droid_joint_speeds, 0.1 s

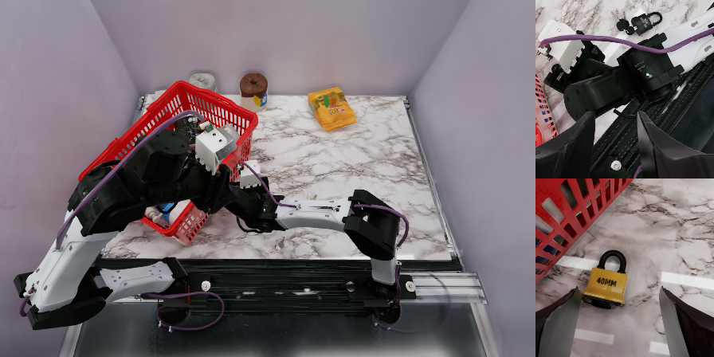R joints 68 112 76 -13 45 39, 268 95 88, 82 17 -54, 20 -98 -1, 70. L joints -50 61 99 -72 5 -8, 136 118 381, 47 -68 -57, -75 -65 16, 37. Camera -147 38 932, 49 -1 -87, 0 -100 1

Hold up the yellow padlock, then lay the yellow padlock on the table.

[0.01, 0.11, 0.06, 0.03, 0.04, 0.07, 0.33, 0.00, 0.00, 0.00, 0.00, 0.00, 0.00, 0.65]
